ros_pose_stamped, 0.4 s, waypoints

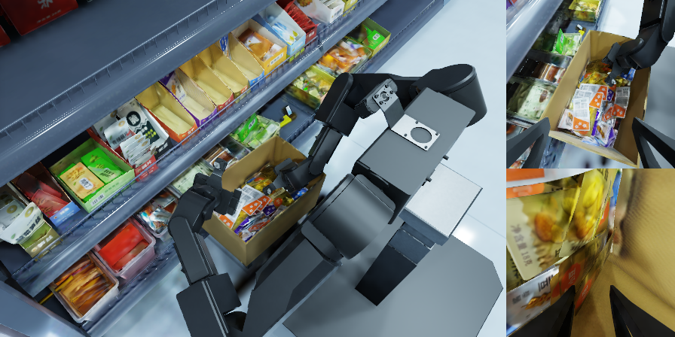R 349 -78 289, 53 -29 -79, 81 -11 58, 35. L 343 198 541, 21 -75 -63, -97 -26 -1, 83. Camera -86 559 1455, 38 -42 -83, -74 -67 0
right_pose: {position: {x: 0.3493, y: -0.0781, z: 0.2889}, orientation: {x: 0.733, y: 0.600, z: 0.122, w: 0.296}}
right_gripper: {position: 0.0352}
left_pose: {position: {x: 0.3427, y: 0.1976, z: 0.5414}, orientation: {x: 0.716, y: -0.552, z: 0.342, w: 0.257}}
left_gripper: {position: 0.0834}

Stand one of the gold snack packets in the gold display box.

right_pose: {position: {x: 0.3624, y: -0.0860, z: 0.2982}, orientation: {x: 0.723, y: 0.608, z: 0.135, w: 0.300}}
right_gripper: {position: 0.0258}
left_pose: {position: {x: 0.3425, y: 0.1975, z: 0.5406}, orientation: {x: 0.717, y: -0.552, z: 0.340, w: 0.256}}
left_gripper: {position: 0.0843}
